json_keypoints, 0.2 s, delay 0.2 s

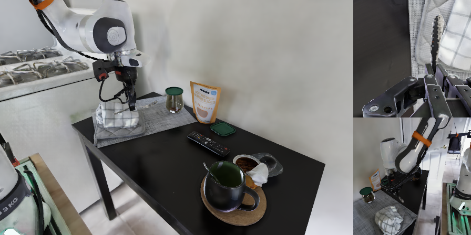R 425 138 134, 3 0 -100, 41 91 1, 7. Camera 88 -417 480, 62 58 -53, 69 -72 1
{"arm": {"points": [421.9, 138.2, 254.0, 419.4, 125.9, 133.8, 430.4, 150.9, 134.1]}}

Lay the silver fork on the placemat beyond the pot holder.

{"arm": {"points": [513.4, 238.4, 282.9, 507.3, 230.9, 162.8, 517.4, 248.5, 162.9]}}
